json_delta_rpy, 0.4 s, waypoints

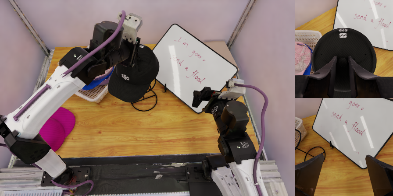R 262 -283 242, 98 3 -22, -3 -96 -27, 85. L 376 -5 357, 77 -45 -46, -52 -85 -5, 21. Camera -84 -48 847, 49 0 -87, -3 -100 -1

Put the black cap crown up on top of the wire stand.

{"right": {"position": {"x": 0.0, "y": 0.0, "z": 0.2}}, "left": {"position": {"x": 4.9, "y": -11.2, "z": -33.3}, "rotation": {"roll": 0.3, "pitch": 1.2, "yaw": 4.2}, "grip": 0.00}}
